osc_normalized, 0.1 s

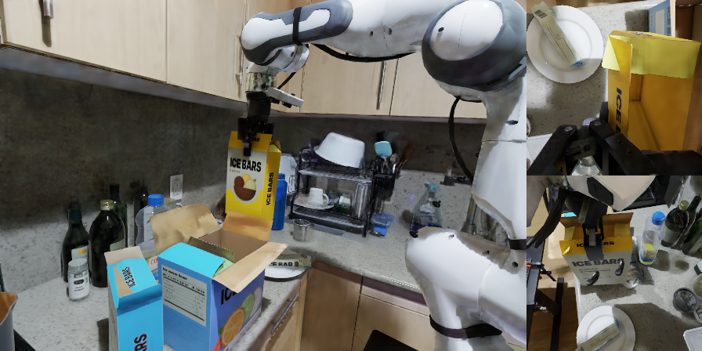R 539 -122 412, 0 2 -100, -1 100 2, 68. Camera 90 469 478, 57 -81 -17, -81 -58 7

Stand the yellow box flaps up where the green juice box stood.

[0.033, -0.002, -0.060, 0.000, 0.001, -0.025, -0.53]
